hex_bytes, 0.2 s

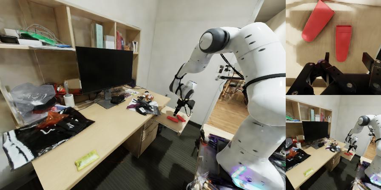R 375 544 820, -14 99 9, -54 0 -84, 73. Camera 549, 4 42 91, 99 -11 0

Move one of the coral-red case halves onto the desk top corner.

8027FE81E8008008002DF
